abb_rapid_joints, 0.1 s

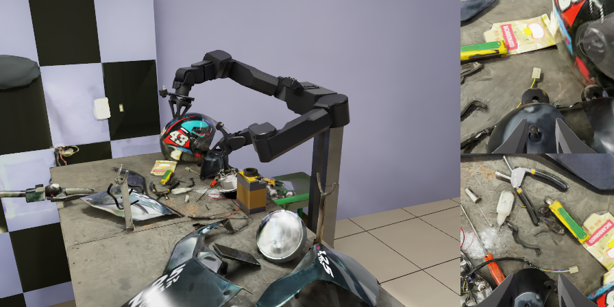R joints -113 13 105 -66 -114 -28 75, 590 -47 303, 25 10 -96, 37 -93 0, 31. L joints 79 -19 -101 119 98 57 -4, 422 -79 125, 61 -63 -48, -67 -74 12, 20. Camera 988 1686 784, -32 -88 -34, -94 34 0
T_ROB_R: MoveAbsJ [-112.7,13.3,105.3,-66.0,-113.5,-28.2,74.7], vmax, fine, tool0;
T_ROB_R: g_MoveTo 30.5;
T_ROB_L: MoveAbsJ [78.6,-19.0,-100.8,119.3,97.7,57.2,-4.2], vmax, fine, tool0;
T_ROB_L: g_MoveTo 19.6;

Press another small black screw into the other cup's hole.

T_ROB_R: g_MoveTo 30.4;
T_ROB_L: MoveAbsJ [81.0,-23.1,-101.4,121.0,92.0,53.1,0.6], vmax, fine, tool0;
T_ROB_L: g_MoveTo 20.3;
